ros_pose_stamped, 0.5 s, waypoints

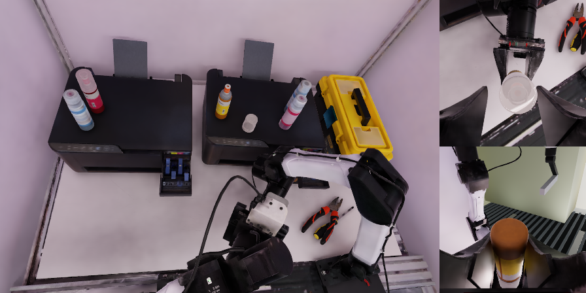R 135 -4 145, -70 66 -29, -70 -71 9, 35. L 135 15 231, 64 -58 -50, -62 -78 11, 60. Camera 36 211 821, 46 -22 -86, -20 -97 15
right_pose: {position: {x: 0.1353, y: -0.0038, z: 0.1449}, orientation: {x: -0.733, y: 0.330, z: 0.562, w: 0.195}}
right_gripper: {position: 0.0352}
left_pose: {position: {x: 0.1347, y: 0.0153, z: 0.2309}, orientation: {x: 0.826, y: -0.261, z: 0.453, w: 0.208}}
left_gripper: {position: 0.0595}

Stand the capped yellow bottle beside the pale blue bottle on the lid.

right_gripper: {position: 0.0000}
left_pose: {position: {x: 0.1395, y: 0.0124, z: 0.2438}, orientation: {x: 0.820, y: -0.238, z: 0.473, w: 0.218}}
left_gripper: {position: 0.0600}
